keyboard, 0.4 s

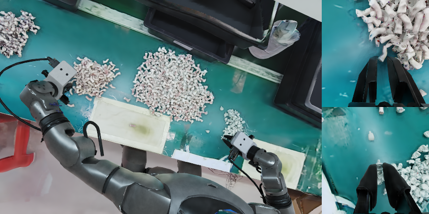R 385 696 -115, -42 85 32, 60 0 80, 9. L -157 726 79, 27 91 30, 74 0 -67, 13. Camera 735, 20 98 0, 98 -20 0

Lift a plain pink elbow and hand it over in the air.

R> d40 r5 s20 k2 e3 j1 x6 L> x12
